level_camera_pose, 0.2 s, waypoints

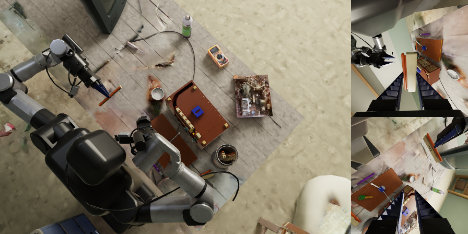R -147 1102 221, -30 83 47, -8 -51 86, 31. L -312 1146 359, 65 35 -68, -8 91 40, 35. Camera 1451, -1 97 22, 100 1 0
R463776305470583547492449586031 L422786340565535432492591540035

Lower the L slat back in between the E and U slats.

R473773313481573565498433574033 L422799348551554434475584549000
